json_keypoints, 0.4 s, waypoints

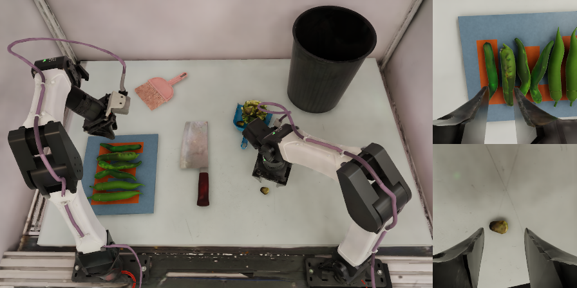R 252 -125 45, 25 -13 -96, -33 -94 4, 44. L 352 323 149, -1 -57 -82, -100 0 1, 26. Camera -174 6 968, 51 3 -86, 2 -100 -2
{"right": {"points": [221.7, -110.0, 160.1, 262.6, -94.9, 43.8, 241.4, -155.3, 46.1]}, "left": {"points": [352.7, 392.3, 247.1, 328.8, 323.4, 149.1, 374.7, 323.6, 148.5]}}

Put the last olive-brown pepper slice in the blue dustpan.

{"right": {"points": [213.4, -108.0, 166.4, 251.9, -88.5, 50.0, 230.8, -148.5, 50.3]}, "left": {"points": [352.7, 392.1, 247.1, 328.8, 323.1, 149.1, 374.7, 323.3, 148.5]}}
